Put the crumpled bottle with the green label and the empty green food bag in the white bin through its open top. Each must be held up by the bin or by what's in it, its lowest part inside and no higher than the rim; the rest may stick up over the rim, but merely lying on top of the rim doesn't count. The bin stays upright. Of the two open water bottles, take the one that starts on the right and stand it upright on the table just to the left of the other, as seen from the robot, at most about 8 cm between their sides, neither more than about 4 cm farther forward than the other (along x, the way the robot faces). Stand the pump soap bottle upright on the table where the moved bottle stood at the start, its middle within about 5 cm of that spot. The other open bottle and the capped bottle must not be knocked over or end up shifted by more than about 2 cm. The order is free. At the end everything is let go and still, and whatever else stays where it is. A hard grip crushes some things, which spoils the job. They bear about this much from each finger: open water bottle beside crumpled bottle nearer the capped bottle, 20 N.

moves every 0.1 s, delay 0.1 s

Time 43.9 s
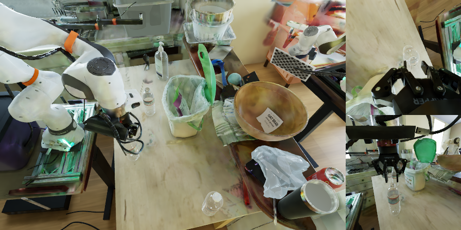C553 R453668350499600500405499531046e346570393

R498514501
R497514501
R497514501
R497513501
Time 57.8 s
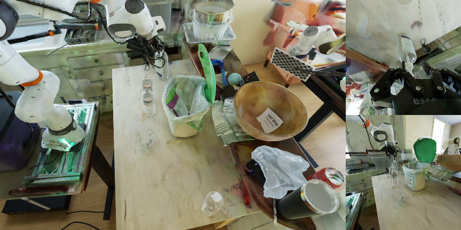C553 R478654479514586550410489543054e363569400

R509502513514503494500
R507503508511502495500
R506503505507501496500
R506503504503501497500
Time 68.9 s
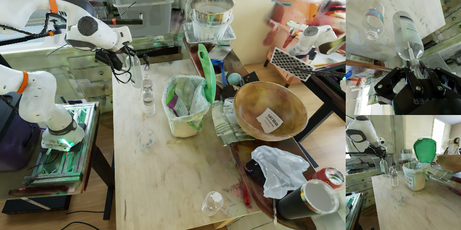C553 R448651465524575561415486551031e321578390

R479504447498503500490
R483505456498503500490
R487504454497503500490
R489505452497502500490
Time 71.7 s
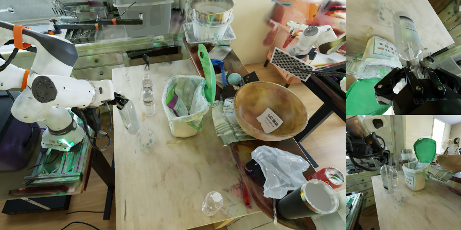C553 R450651384535575557424487563031e317580391

R502502453498499501490
R500502462
R501503461
R501503460498498502490
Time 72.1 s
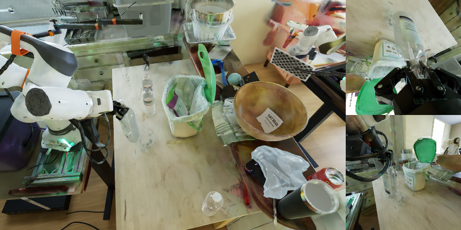C553 R452651373536575556425488565031e323577389

R502503454498498502490
R500503463498498502490
R500511467498498502490
R499518472498498502490
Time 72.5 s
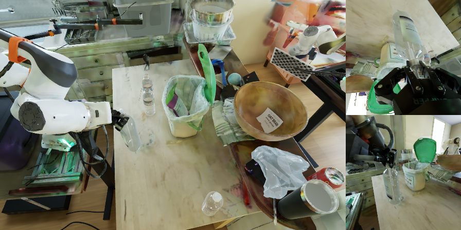C553 R454652361537575555426488567031e329574387

R498521475499497502490
R498521477499497501490
R499518480
R500511487
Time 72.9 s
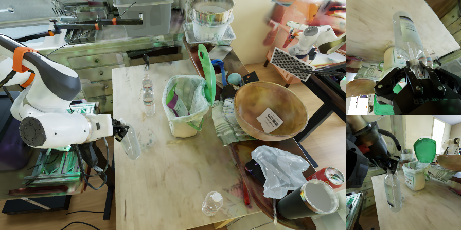C553 R454657354536575555427487567031e335572385

R501509493
R501508497
R501508499
R501509500
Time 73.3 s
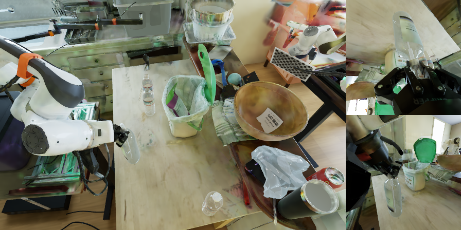C553 R453661352535576555426486566031e339571383

R501510500
R501511501
R501510501
R500507502
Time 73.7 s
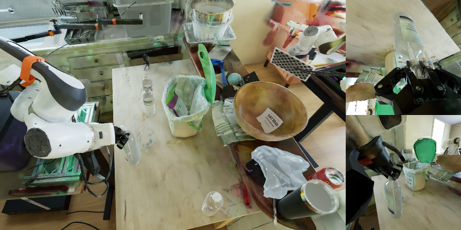C553 R454663351534576555426486566031e340571383

R500505503
R500503504
R500502504
R500502504
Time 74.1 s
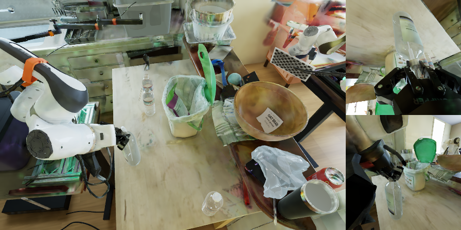C553 R454664351534576555426486566031e341571383

R499502503
R499501503
R499500502
R499499501
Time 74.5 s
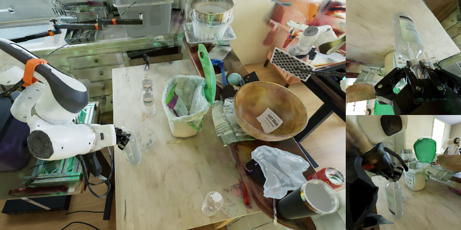C553 R454665351535576555425487565031e341571383

R499499501
R499498501
R499499501
hold
hold
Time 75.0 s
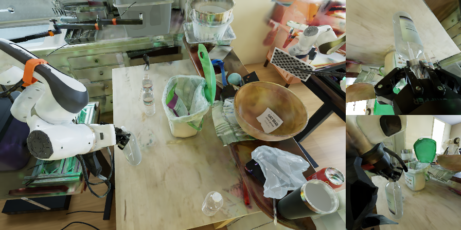C553 R454665351535576555425487565031e341571383

hold
R500499500500501500538
R500499500499501501538
R497492495500501501538
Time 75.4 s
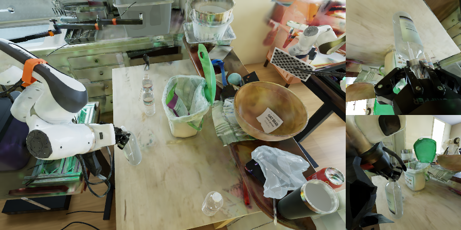C553 R454664351535576555425488565035e340571383

R493486490500500501530
R488473482500500501521
R482461476500500502512
R481451474500500503500
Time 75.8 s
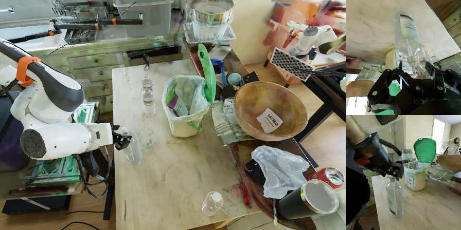C553 R453660349537575555425490565068e338571383

R481446476500501504500
R485453482500500505500
R488461487500500505500
R491478492500500506500
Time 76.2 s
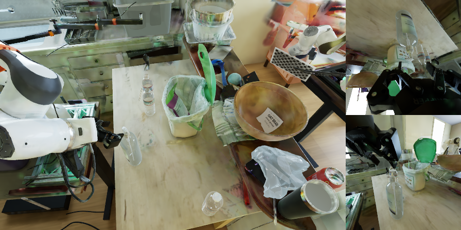C553 R449645344539574555425491565070e334573384

R493491494500500506500
R494499496500500507500
R494502496500500507500
R495502496500500506500
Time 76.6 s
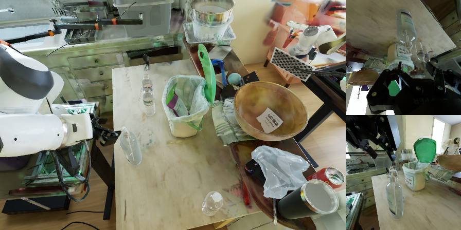C553 R449641343539574555425491565070e333573385

R495502496499500506500
R497501495499500505500
R499501496499500504500
R500501497
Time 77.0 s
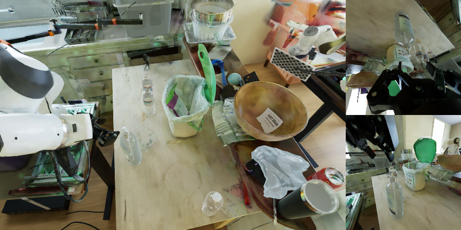C553 R447641342536575555425489565070e334573384

R501502499
hold
hold
hold
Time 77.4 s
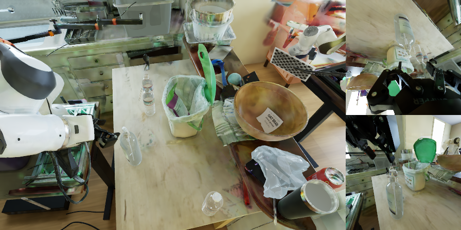C553 R448641342535576554425487565070e336572384

hold
hold
hold
hold
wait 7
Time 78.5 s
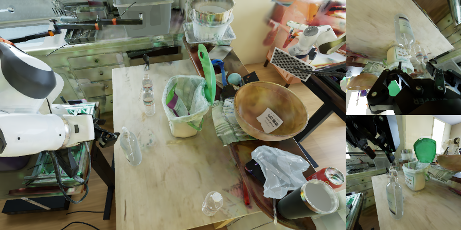C553 R448641342535577554425488565070e336572385

hold
hold
hold
hold
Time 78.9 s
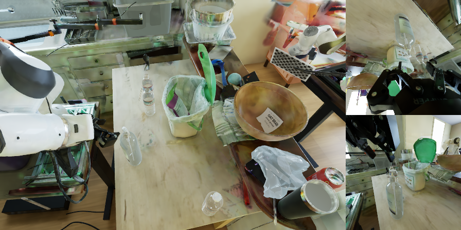C553 R448641342535577554425488565070e335572385

done
